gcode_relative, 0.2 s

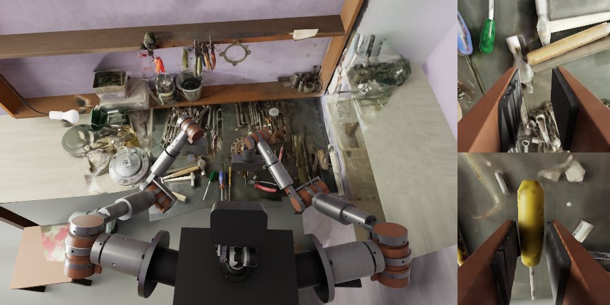R 476 -52 44, 1 0 -100, 1 -100 0, 19. L 496 205 150, 0 -1 -100, 1 100 -1, 21. Camera -149 17 1300, 51 1 -86, 3 -100 0

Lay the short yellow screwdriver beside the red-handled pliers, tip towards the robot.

T1 G91 G1 X0.0 Y0.4 Z-3.7 A0.0 B0.0 C0.0 S0.0
T2 G91 G1 X0.0 Y0.0 Z0.0 A0.0 B0.0 C0.0 S19.4
